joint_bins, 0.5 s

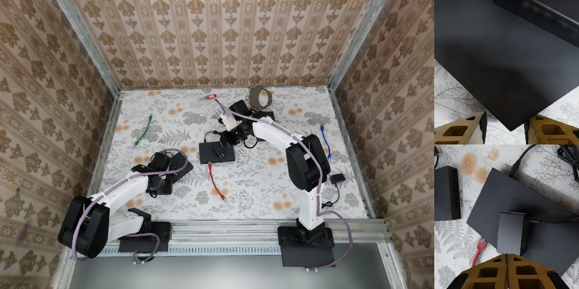R joints 31 115 88 -39 -25 3, 353 9 102, 7 55 -83, 60 -69 -41, 0. L joints -23 66 26 -42 -5 -23, 168 258 20, 16 3 -99, 7 -100 -2, 31. Camera -161 -9 975, 50 5 -86, 4 -100 -3

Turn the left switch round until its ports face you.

128 128 128 128 128 128 0 176 161 148 143 143 225 82
